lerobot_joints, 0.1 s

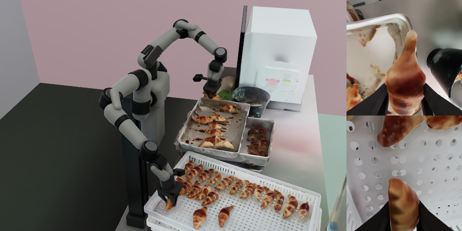R joints -91 98 -97 -82 3 -14 -56, 297 -569 234, 16 -8 -98, 96 -20 18, 25. L joints -123 45 -101 -100 6 -66 -78, 326 132 339, -3 30 -95, 27 92 28, 36. Torso joints 707. Base. Camera 563 -1493 1318, -22 79 -56, 96 27 0
{"right_j1.pos": -90.7, "right_j2.pos": 98.1, "right_j3.pos": -97.4, "right_j4.pos": -82.5, "right_j5.pos": 3.1, "right_j6.pos": -14.2, "right_j7.pos": -56.3, "right_grip.pos": 28, "left_j1.pos": -123.0, "left_j2.pos": 44.8, "left_j3.pos": -100.9, "left_j4.pos": -100.2, "left_j5.pos": 6.3, "left_j6.pos": -66.2, "left_j7.pos": -78.4, "left_grip.pos": 40, "t1.pos": 707.4, "forward.pos": 0.0, "left.pos": 0.0, "turn_left.pos": 0.0}

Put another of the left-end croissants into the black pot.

{"right_j1.pos": -90.6, "right_j2.pos": 98.0, "right_j3.pos": -97.6, "right_j4.pos": -82.5, "right_j5.pos": 3.1, "right_j6.pos": -14.2, "right_j7.pos": -55.9, "right_grip.pos": 26, "left_j1.pos": -123.0, "left_j2.pos": 44.8, "left_j3.pos": -100.9, "left_j4.pos": -100.2, "left_j5.pos": 6.3, "left_j6.pos": -66.2, "left_j7.pos": -78.4, "left_grip.pos": 39, "t1.pos": 707.4, "forward.pos": 0.0, "left.pos": 0.0, "turn_left.pos": 0.0}
